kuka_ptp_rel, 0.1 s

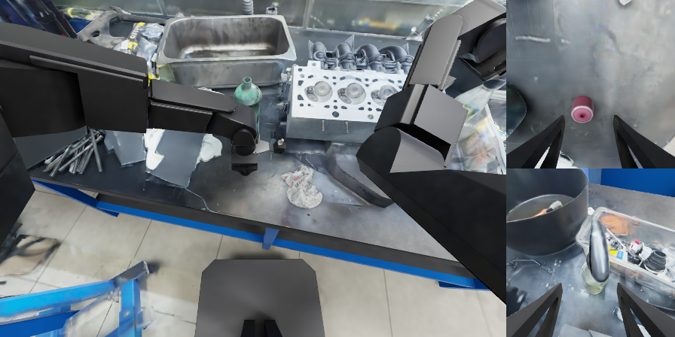R joints -53 5 -26 -62 44 -49 67, 646 -529 248, 14 -81 -57, -99 -16 -1, 63. L joints 75 -19 -112 85 69 -15 -62, 510 49 31, -1 2 -100, -100 0 1, 55. Torso joints 13. Base. Camera 219 24 515, 50 0 -87, 0 -100 -1

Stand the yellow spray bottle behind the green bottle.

R: PTP_REL {A1 0.20, A2 0.96, A3 -0.56, A4 1.23, A5 -1.80, A6 0.09, A7 -1.76}
R: GRIP(63.3)
L: PTP_REL {A1 2.49, A2 -2.41, A3 1.47, A4 3.33, A5 1.96, A6 1.42, A7 -1.51}
L: GRIP(56.2)
SET_base({forward 0.0, left 0.0, turn_left -0.06})
